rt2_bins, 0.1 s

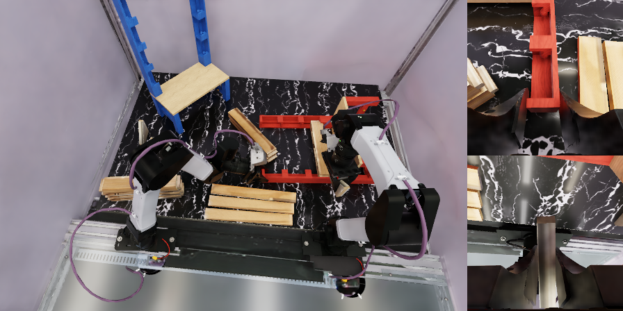R 154 -309 136, -7 -5 -100, 18 -98 4, 18. L 236 -93 33, 0 -95 -30, -100 0 0, 35. Camera -193 -1 899, 51 3 -86, 3 -100 -1

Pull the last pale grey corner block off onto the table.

0 122 131 119 129 131 129 255 128 128 128 128 128 128 255
